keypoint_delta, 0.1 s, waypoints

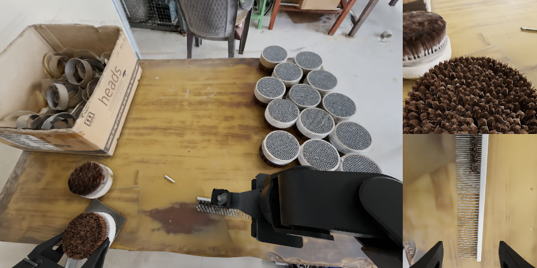R 98 391 23, -7 100 0, 14 1 99, 48. L -263 418 -22, 29 40 87, 95 1 -33, 76. Camera 443, -5 89 46, 100 6 0

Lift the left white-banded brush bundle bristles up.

R515488518485501502507499513 L500492501486500505515501494
